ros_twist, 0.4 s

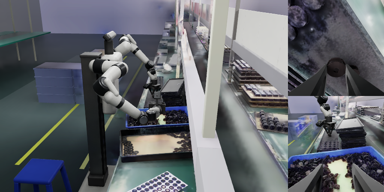R 323 -174 194, 2 100 0, 100 -2 0, 41. L 269 371 62, 0 0 -100, -76 65 0, 27. Camera 373 -1759 824, -8 94 -34, 100 9 0

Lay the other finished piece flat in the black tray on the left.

right_twist: {linear: {x: 0.000, y: 0.000, z: 0.000}, angular: {x: 0.00, y: 0.00, z: 0.00}}
right_gripper: {position: 0.042}
left_twist: {linear: {x: -0.001, y: -0.005, z: -0.056}, angular: {x: -0.01, y: -0.01, z: -0.01}}
left_gripper: {position: 0.020}
